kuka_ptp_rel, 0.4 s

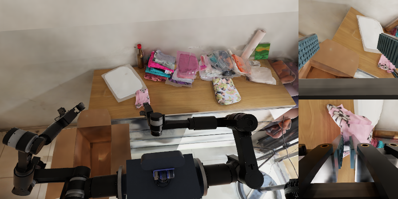R joints 27 94 -83 63 82 -7, 485 43 377, 80 13 -58, 58 8 81, 9. L joints -71 7 -113 79 -107 119, 380 419 583, 77 -1 -63, 31 -87 38, 84. Camera -86 49 1345, 54 -3 -84, -9 -100 -2

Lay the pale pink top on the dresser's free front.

R: PTP_REL {A1 -0.78, A2 -0.56, A3 -2.50, A4 -0.96, A5 0.88, A6 1.70}
R: GRIP(0.0)
